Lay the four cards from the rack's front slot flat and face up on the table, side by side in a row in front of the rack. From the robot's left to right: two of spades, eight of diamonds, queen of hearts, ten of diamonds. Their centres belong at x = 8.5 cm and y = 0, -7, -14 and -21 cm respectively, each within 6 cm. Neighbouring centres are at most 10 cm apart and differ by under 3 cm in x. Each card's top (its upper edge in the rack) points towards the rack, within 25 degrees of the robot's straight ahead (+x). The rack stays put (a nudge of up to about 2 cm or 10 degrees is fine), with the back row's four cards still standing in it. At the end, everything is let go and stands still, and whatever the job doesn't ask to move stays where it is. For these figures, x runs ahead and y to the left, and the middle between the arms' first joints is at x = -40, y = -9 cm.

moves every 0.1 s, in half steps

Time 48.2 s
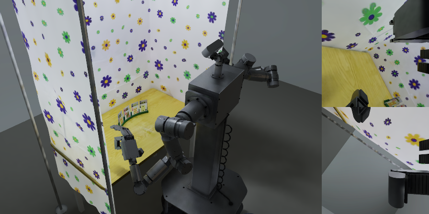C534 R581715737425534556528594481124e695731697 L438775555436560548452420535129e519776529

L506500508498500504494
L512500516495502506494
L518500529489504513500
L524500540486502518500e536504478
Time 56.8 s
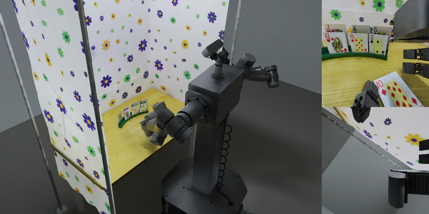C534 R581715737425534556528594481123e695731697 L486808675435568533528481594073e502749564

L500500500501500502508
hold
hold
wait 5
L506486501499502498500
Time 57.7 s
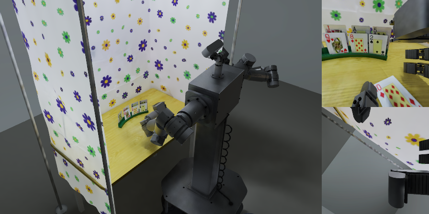C534 R581715737425534556528594481123e695731697 L486808675435568533528481594077e504749563

L511474502
L503458500
L495448496502500503500
L456456480505496511511
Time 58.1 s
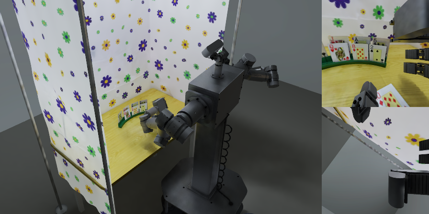C534 R581715737425534556528594481123e695731697 L485798675434567534528480594080e509752562

L420470462506490515511
L403476455509486519516
L399476453510488520513
L399478453510488520515
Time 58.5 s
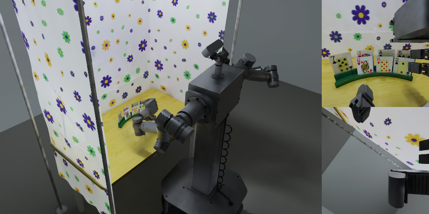C534 R581715737425534556528594481123e695731697 L464793665422554531523478595101e508757557

L399476453510486520512
L400476454509486519515
L402476458509488519511
L420488482505492514508
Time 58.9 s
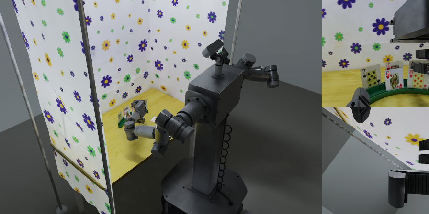C534 R581715737425534556528594481123e695731697 L445788657413542527517474595117e503760553

L435502506503496508505
L451506518
L465506523502500499500
L477506509
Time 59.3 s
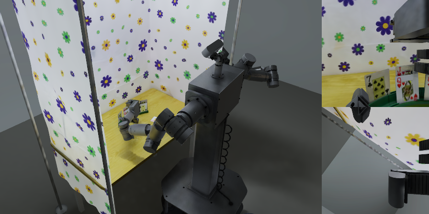C534 R581715737425534556528594481123e695731697 L433789660412538527517473595121e492755555

L485508493497498500500
L491508491
L496504495
hold
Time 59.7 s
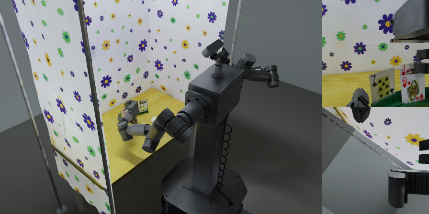C534 R581715737425534556528594481123e695731697 L432790659411539525516474595121e491754555

hold
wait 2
L501504502
L501508502502502499500
L505508496
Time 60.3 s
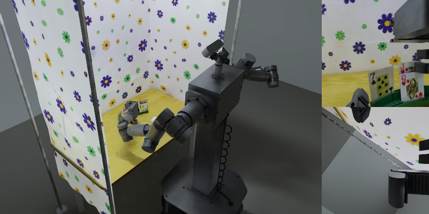C534 R581715737425534556528594481123e695731697 L432791659411538526517474595121e490754555

L509506491
L507504485500496500500
L503504480
L495504466500490500500
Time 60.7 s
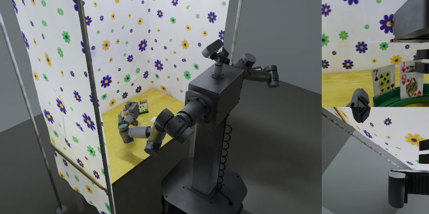C534 R581715737425534556528594481123e695731697 L432791655411538524514473595121e495758553

L486502453500482500500
L486504451500482500500
L489504451499482498500
L496504464499488498500
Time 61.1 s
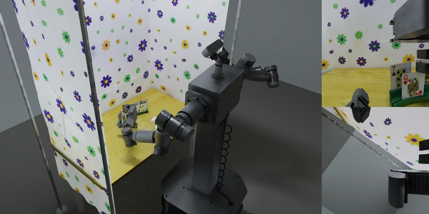C534 R581715737425534556528594481123e695731697 L429791646409538513502473596122e503763549

L502504476500492500500
L507492490500498500500
L512484503
L523486501503502500494
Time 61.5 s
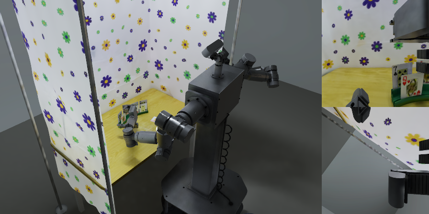C534 R581715737425534556528594481123e695731697 L431789643408538511500473596120e507765548

L534492495502502499494
L529506509499510513490
L522516523502516526490
L517526537501520532493
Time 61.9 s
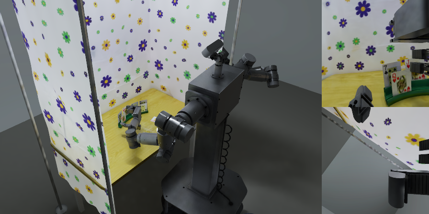C534 R581715737425534556528594481123e695731697 L437791645406529517509473596104e509766547

L513528548502526536489
L510526545501524532494
L507520537502518526493
L503516525500512517500
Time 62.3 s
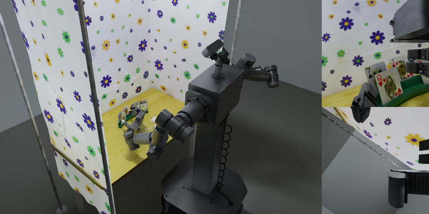C534 R581715737425534556528594481123e695731697 L440797655407503535534477591085e497762549

L498510514500506510500
L500504507
hold
hold
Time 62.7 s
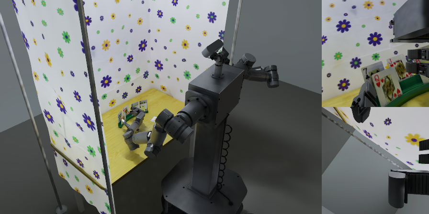C534 R581715737425534556528594481123e695731697 L440797656407500537536479591085e494760550

hold
L492500503497502500500
L485500506
L477498509
L474500512497502500500
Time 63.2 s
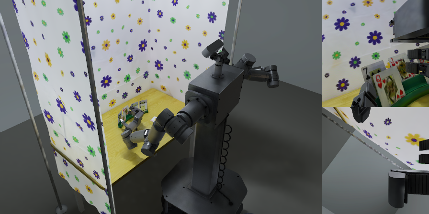C534 R581715737425534556528594481123e695731697 L436798658408501538537480591085e489756551

L475498510
L479496508
L491498504500500500483
L496496501500500500483
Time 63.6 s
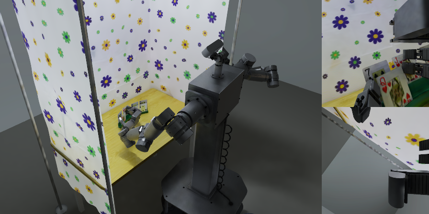C534 R581715737425534556528594481123e695731697 L433797659408501539538480591065e482751553

L500500500500500500506
hold
hold
hold
L500500500500500500490
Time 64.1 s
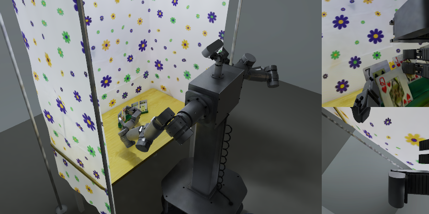C534 R581715737425534556528594481123e695731697 L433797659408501539538480591065e482751553

L498500501500500500490
L504498502
L511494505500502497500
L510482503
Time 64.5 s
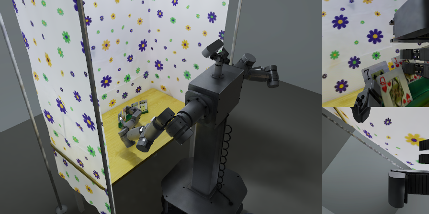C534 R581715737425534556528594481123e695731697 L433796660408502539538480590059e484752553

L503470500
L503468500
L503472500
L502484499
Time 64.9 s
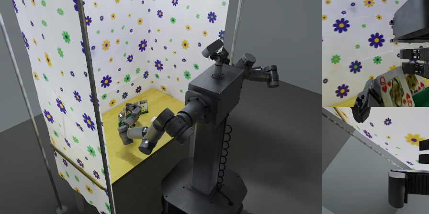C534 R581715737425534556528594481123e695731697 L434790660408502539538480590059e488755552

hold
hold
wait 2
L510502500499500498500
L519502499498500494500
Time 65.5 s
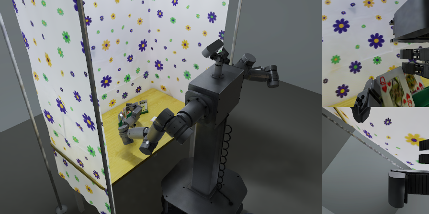C534 R581715737425534556528594481123e695731697 L435790659408503539538480590059e490757551

L536504498493500488500
L551506495491500481500
L572508494490502475500
L585510495486504471500
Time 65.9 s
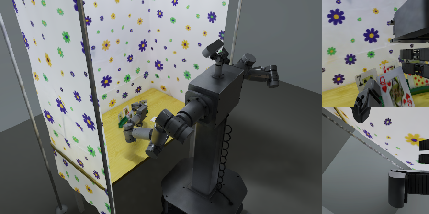C534 R581715737425534556528594481123e695731697 L448791658410523538535481592059e499761550

L601510493482504466500
L612512490481504460500
L619512490481504460500
L620510492481504460500
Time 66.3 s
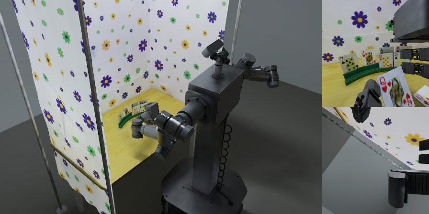C534 R581715737425534556528594481123e695731697 L469793657422551535531484594059e510763549

L607512494483504463500
L592512494484502467500
L537526503490500480500
L484540512498498494500
